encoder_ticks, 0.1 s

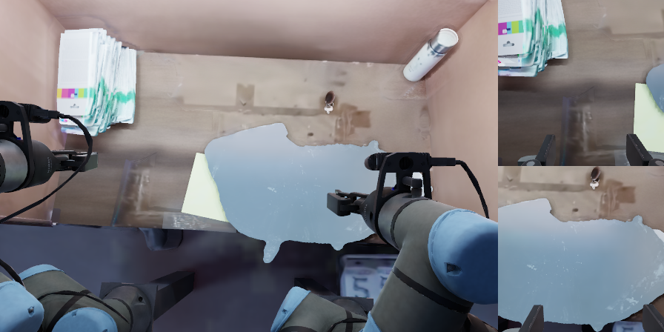R joints 68 -133 122 -97 -82 -24, 316 -249 341, 35 0 -94, 5 -100 2, 88. L joints 62 -126 119 -100 -81 -25, 364 314 348, 35 -1 -94, -3 -100 0, 65. Camera 221 -50 916, 24 3 -97, 5 -100 -2
2826,536,3438,948,1112,1779,88,2758,619,3400,905,1129,1766,65

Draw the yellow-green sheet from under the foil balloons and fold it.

2864,643,3481,859,1083,1787,88,2703,664,3448,881,1109,1729,50
